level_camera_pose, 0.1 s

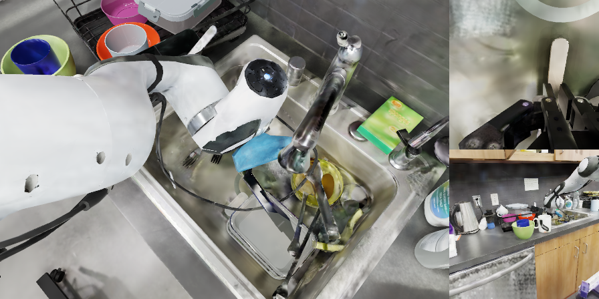R 39 671 365, -6 98 20, -95 0 -32, 12. Camera 560, 0 89 45, 100 0 0
R510668341494598520405500468012

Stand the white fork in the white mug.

R509659340493598520405500468000
